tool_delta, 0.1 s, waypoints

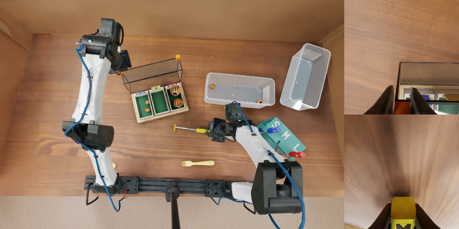R 171 839 92, -45 89 4, -11 -1 -99, 17. L -210 674 343, -7 96 25, 97 1 25, 16. Camera 862, 0 98 20, 100 0 0

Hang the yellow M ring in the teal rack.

R470504421499500501485 L494503502500497502495
